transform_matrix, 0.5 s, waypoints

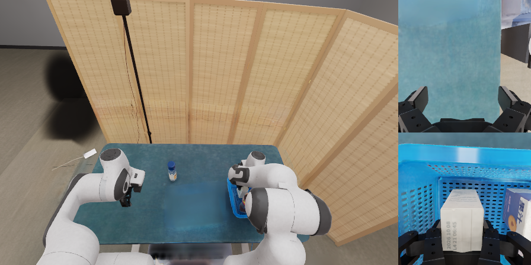R 466 -309 102, -3 2 -100, 13 -99 -2, 37. L 297 292 298, 0 0 -100, -100 0 0, 85. Camera -85 -13 1155, 69 0 -72, 3 -100 3
right matrix: 0.992 0.126 -0.027 0.466 0.127 -0.992 0.020 -0.309 -0.024 -0.023 -0.999 0.102; gripper: 0.037
left matrix: -0.004 -1.000 -0.004 0.297 -1.000 0.004 -0.002 0.292 0.002 0.004 -1.000 0.298; gripper: 0.085

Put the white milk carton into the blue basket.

right matrix: 0.994 0.106 -0.001 0.468 0.106 -0.994 0.004 -0.311 -0.001 -0.004 -1.000 0.088; gripper: 0.000
left matrix: -0.003 -1.000 -0.005 0.296 -1.000 0.003 -0.002 0.293 0.002 0.005 -1.000 0.297
